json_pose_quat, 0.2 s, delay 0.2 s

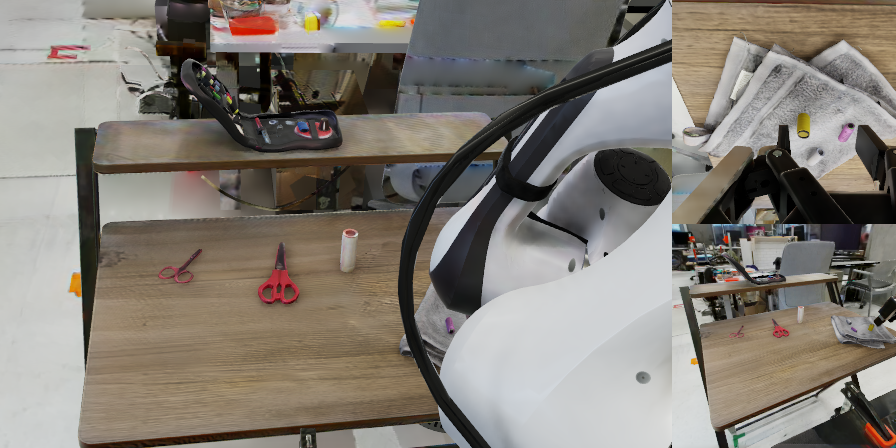R 493 -97 78, 48 5 -88, -8 100 2, 53. Camera -254 204 704, 83 -10 -54, -9 -99 5
{"arm": {"position": [0.493, -0.097, 0.078], "rotation": [0.248, -0.038, 0.968, 0.018], "gripper": 0.053}}

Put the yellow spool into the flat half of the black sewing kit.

{"arm": {"position": [0.523, -0.103, 0.057], "rotation": [0.260, -0.041, 0.965, 0.013], "gripper": 0.052}}
